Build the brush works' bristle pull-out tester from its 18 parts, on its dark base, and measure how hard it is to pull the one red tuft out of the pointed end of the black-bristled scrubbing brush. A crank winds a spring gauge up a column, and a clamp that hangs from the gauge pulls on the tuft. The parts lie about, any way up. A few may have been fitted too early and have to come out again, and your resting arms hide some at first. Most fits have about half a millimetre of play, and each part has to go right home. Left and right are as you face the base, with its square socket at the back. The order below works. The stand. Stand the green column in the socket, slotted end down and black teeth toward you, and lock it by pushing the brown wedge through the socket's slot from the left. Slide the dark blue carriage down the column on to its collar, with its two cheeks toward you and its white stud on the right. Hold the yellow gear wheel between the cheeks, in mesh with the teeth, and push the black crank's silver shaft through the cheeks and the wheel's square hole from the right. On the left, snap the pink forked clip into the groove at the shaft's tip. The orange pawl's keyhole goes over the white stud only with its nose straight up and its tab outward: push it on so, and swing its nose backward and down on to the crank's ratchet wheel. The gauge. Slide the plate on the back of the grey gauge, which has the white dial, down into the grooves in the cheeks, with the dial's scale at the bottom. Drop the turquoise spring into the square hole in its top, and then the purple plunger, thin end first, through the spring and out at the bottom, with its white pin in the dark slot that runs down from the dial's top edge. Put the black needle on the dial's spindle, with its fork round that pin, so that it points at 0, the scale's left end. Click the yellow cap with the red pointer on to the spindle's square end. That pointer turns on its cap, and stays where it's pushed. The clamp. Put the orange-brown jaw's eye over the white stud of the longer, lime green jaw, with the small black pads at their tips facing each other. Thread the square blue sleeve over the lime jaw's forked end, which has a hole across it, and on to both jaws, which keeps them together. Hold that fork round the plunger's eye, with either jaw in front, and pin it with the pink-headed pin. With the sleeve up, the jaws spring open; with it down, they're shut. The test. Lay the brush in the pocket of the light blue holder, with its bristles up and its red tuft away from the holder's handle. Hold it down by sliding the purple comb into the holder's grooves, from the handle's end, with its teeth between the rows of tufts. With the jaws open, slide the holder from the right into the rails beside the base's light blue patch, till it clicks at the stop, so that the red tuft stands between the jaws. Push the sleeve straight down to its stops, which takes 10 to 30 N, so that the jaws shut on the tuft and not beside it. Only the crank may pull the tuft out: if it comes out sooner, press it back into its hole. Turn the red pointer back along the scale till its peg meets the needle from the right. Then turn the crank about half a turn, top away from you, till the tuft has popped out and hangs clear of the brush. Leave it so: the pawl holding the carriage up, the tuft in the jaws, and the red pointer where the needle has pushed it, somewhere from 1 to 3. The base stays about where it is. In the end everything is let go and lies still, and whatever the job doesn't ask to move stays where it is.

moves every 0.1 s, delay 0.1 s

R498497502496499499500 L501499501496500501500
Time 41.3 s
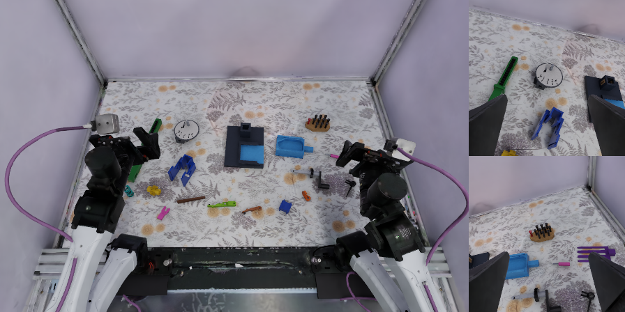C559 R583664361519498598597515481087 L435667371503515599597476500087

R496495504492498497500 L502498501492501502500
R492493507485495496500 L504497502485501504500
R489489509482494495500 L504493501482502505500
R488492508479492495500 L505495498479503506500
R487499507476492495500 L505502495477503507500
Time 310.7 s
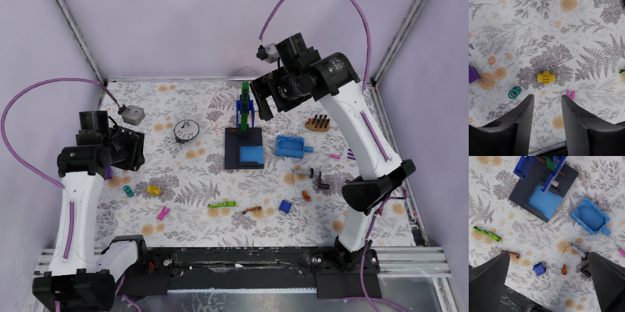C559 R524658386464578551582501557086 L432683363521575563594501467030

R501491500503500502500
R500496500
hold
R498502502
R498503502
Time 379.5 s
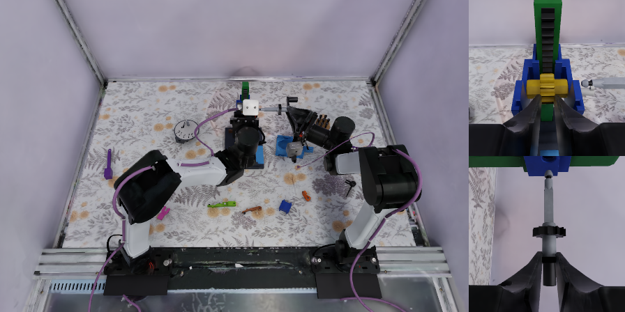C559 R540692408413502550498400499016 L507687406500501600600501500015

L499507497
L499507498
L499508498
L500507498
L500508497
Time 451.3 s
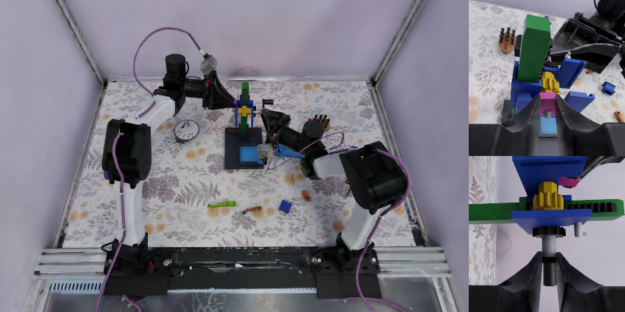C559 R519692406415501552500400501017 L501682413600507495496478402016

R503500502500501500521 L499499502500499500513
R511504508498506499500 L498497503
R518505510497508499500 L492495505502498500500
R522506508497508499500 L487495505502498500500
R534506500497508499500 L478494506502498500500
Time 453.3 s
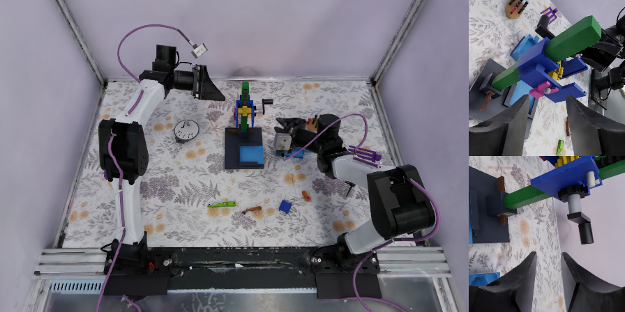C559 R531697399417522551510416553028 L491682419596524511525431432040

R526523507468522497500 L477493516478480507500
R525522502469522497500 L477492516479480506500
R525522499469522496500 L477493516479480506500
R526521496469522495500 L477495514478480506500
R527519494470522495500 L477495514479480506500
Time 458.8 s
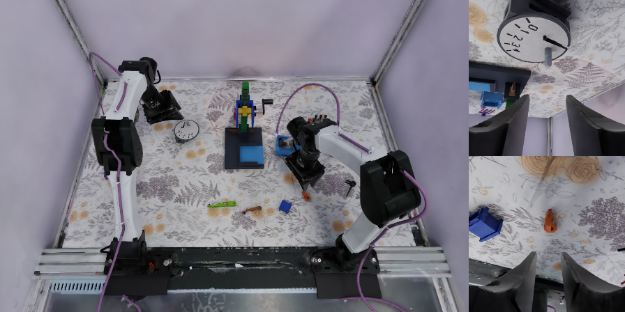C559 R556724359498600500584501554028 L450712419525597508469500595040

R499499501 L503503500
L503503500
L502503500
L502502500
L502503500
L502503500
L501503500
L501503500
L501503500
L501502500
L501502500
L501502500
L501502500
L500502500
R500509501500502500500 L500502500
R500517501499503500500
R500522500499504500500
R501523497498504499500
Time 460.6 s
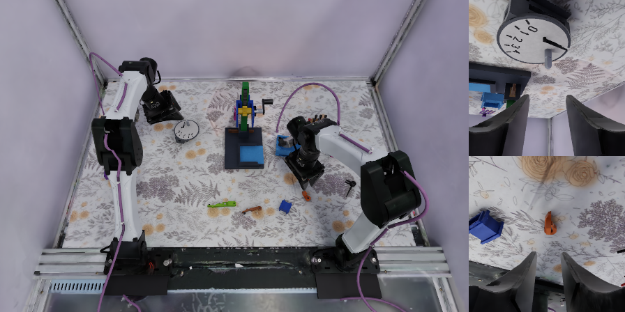C559 R556724360497600503585501553028 L450712419525597508469500595040

R503526494496503498500
R503525494496502498500
R503525494496501498500
R503523494496501498500
R503522494496501499500
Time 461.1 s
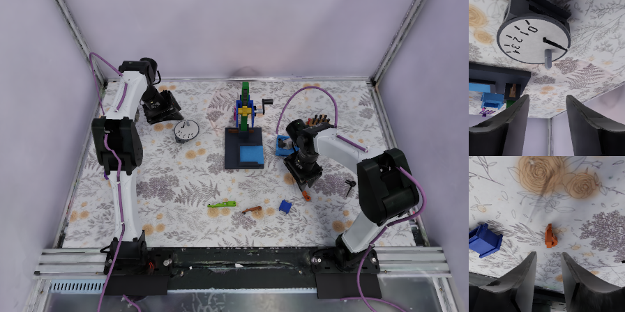C559 R555729361497600503586501551028 L450712419525597508469500595040

R503522493496501499500
R504521492496501498500
R504520492495501498500
R504517493495501498500
R504515492495501498500
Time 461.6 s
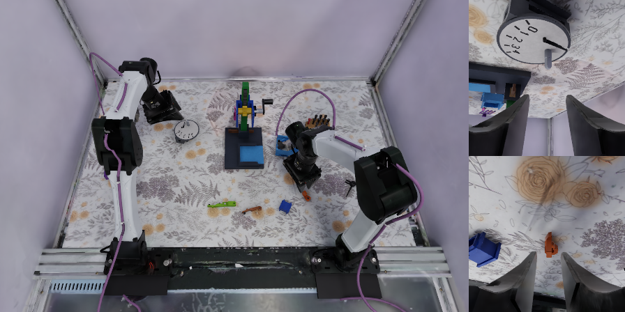C559 R555732361497600504586501551028 L450712419525597508469500595040

R505514492496501498500
R505513491496501498500
R505513491496501498500
R504511492496500498500
R503507495497500499500
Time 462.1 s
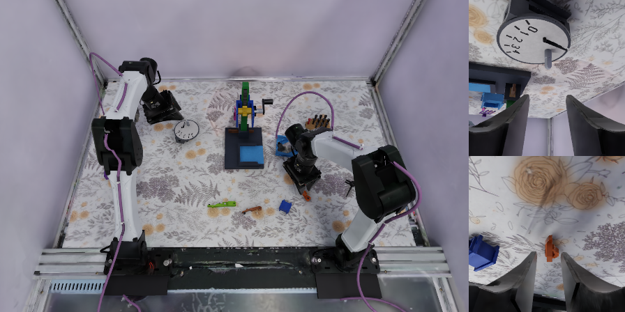C559 R556734360498600502586501550028 L450712419525597508469500595040

R501503498
hold
hold
hold
R501499500500500500472
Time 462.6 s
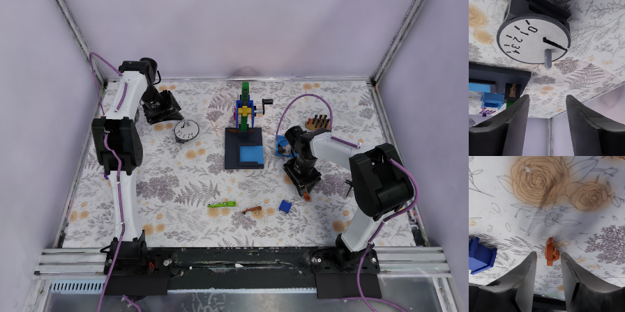C559 R556735359499600500586501550028 L450712419525597508469500595040

R501499500500500500472
R500499500500500500483
R500499500500500500495
R500499500500500500495
R500499500500500500495
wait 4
R500496500 L500493497502503500500
R500492500 L499486495503507501500
R500482501 L498477489507513501500
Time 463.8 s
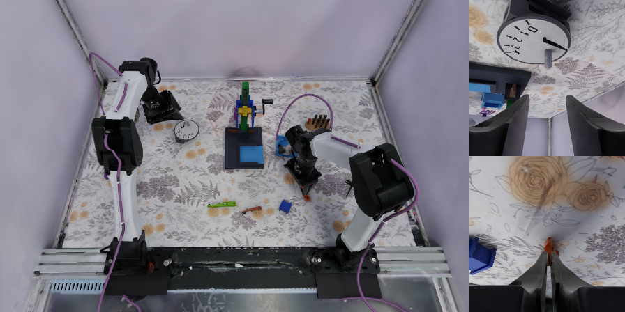C559 R556735359499600500587501550005 L450712419525597508470500595040

R500472500 L497467483511519502500
R495459506502501505495 L496462477513522503500
R490449511505502510495 L495455473515524503500
R484452516507503516495 L493454472516524503500
R480459517508504520495 L492460472516525504500
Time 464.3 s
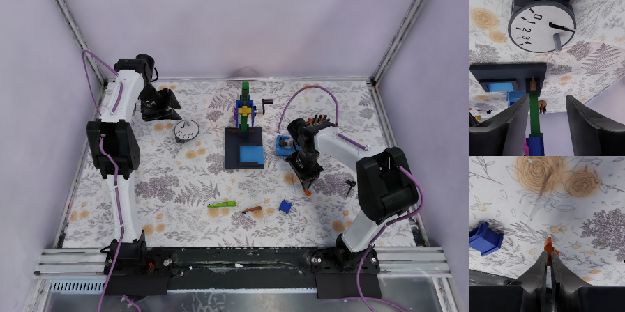C559 R555726362494600502587504548006 L450704415525596513492489599040

R477467518509503522495 L490467471515525505500
R475471521510502524495 L489471473515525505500
R473470527513501525495 L489472474516525505500
R470468534516501527495 L489472475517524505500
R470465539519500527495 L489473474518524506500
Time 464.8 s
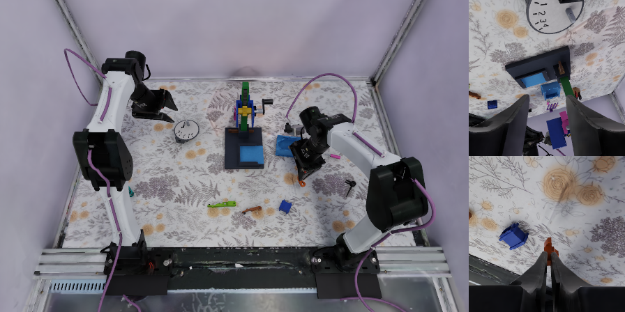C559 R550718366473596510587521544006 L448695405524595519521476595040

R470463541520499528495 L490474475518524506500
R471460542522498527495 L490476475518525507500
R472458543522497527495 L489478476518525507500
R473456542523496527495 L489482476518525508500
R474455542524495526495 L489483476518524508500
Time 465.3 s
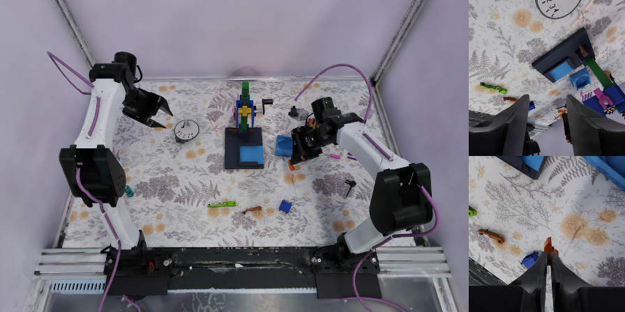C559 R544710377448582525581536547006 L445687395524593527549464580040

R476453541525494526495 L489484477519524508500
R478451540526493525495 L489485478519524509500
R480450537526491524495 L488487479519524509500
R482451535526490523495 L489488480518524510500
R484452533526489521495 L489490480518523510500
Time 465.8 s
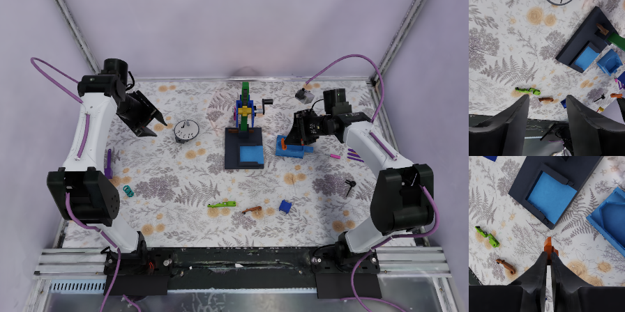C559 R539699390429559539569544558006 L442683386523590536572459556040

R485454531527488520495 L489492481518523511500
R487458529526487519495 L488494481518523511500
R488460528526486517495 L488494482519523512500
R489463524526484516495 L488495484519523512500
R490464521527483514495 L489496484519523513500
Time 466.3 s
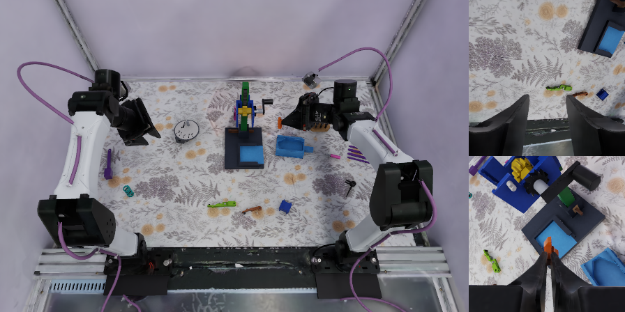C559 R536687400416532543553540575006 L439681376523587543588463529040

R491465517528482513495 L489497486518522513500
R491465514529482511495 L489498487518522513500
R490468509529481509495 L489500488518522514500
R490471506529480508495 L489501489518522514500
R486476501528478506495 L489502490518522515500
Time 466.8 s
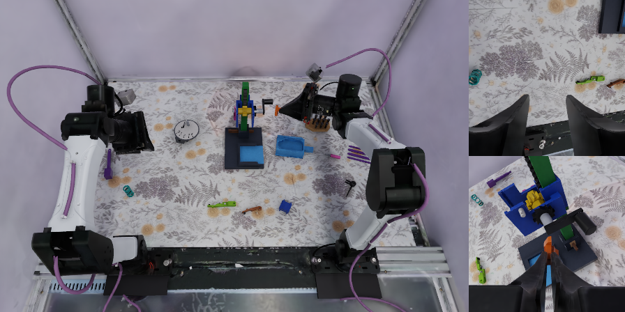C559 R534681405406511533535526590006 L436681369522583551597475499040

R484479497527477505495 L489501491518521515500
R482481494523479504495 L491501495516518513500
R481481492520482503495 L493501499514514510500
R482482491516486502495 L494500503511511508500
R483484491513488501495 L495501504509508506500
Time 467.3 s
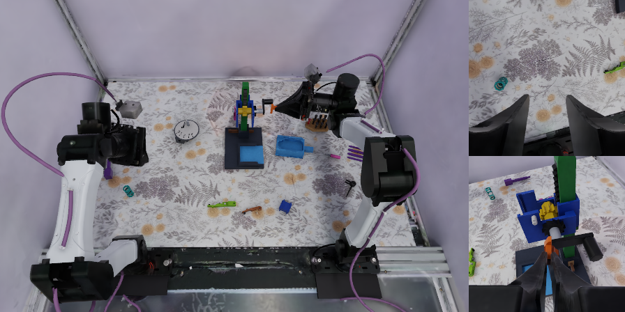C559 R530680405401500515515509598006 L433682363521579557597492476040

R485486493511490501495 L496500505508506504500
R487489495508492500495 L497500504508505503500
R487491496507493500495 L497500504508504503500
R487492496506494500495 L498499504507504502500
R489493498505495500495 L498499505506503502500
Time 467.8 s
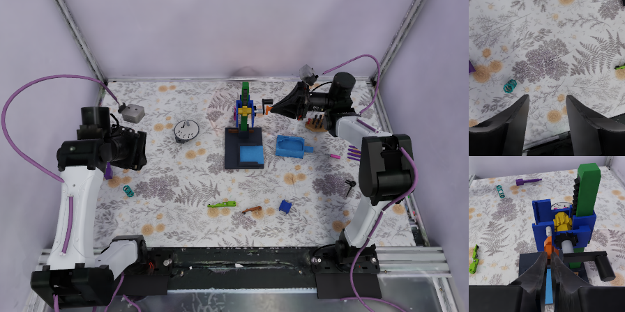C559 R527678402400499506506503600006 L432682362521578559595498469040

R492494499505496500495 L499499506506502501500
R494494501504497500495 L499499506505501500500
R495495502504498500495 L499499506505500500500
R495495502504498500495 L499499506505500500500
R495495502504498500495 L500499505504500500500
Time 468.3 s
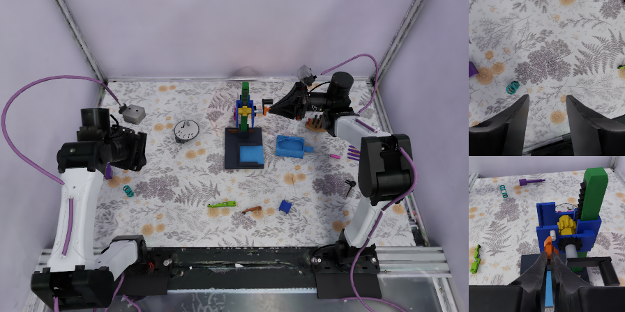C559 R525677401400499504504502600006 L432682362520577560595500467040

R495495501503498500495 L500498504503500499500
R497497500 L500498503
hold
hold
L501501499
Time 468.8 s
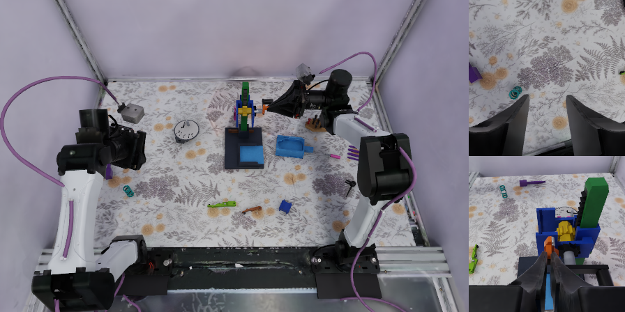C559 R524676401400498502502499600006 L432682364521575563595501468040

L501501499
L500501499
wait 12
R497501501
R494502502
R492503502
R493503501
R495502501
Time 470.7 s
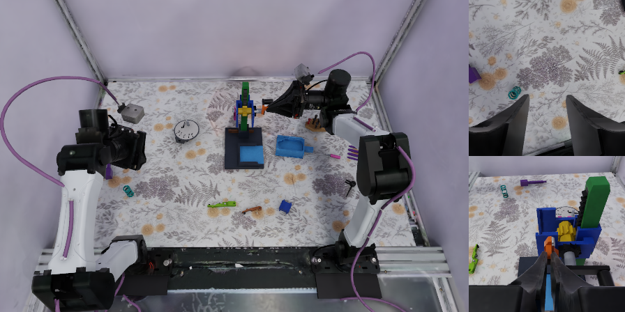C559 R523676401400499501501499600006 L432682364521575563595501467040

R497501502
R498500502
R498500502
R498500502
R498500502
R498500502
R499500502
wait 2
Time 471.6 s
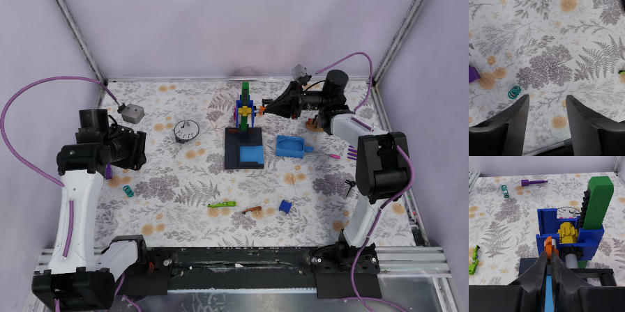C559 R522677401400499501501500600006 L432682364521575563595501467040

hold
hold
hold
R500499500
R499499501
hold
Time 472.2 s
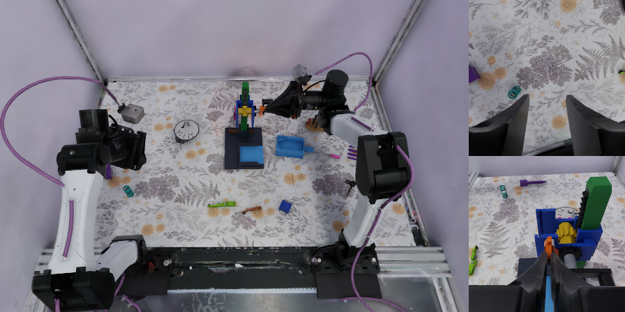C559 R522677401400499501501499600006 L432682364521575563595501467040

hold
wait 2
R498500499
R498500499
R498500500
R498500500
